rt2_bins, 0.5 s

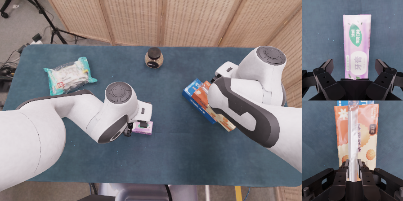R 521 -277 143, -2 -1 -100, 72 -69 -1, 16. L 423 94 74, 0 0 -100, -100 5 0, 80. Camera 241 -5 842, 35 3 -94, 9 -100 0

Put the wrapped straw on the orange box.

0 128 127 123 128 128 128 206 127 128 128 128 128 128 15
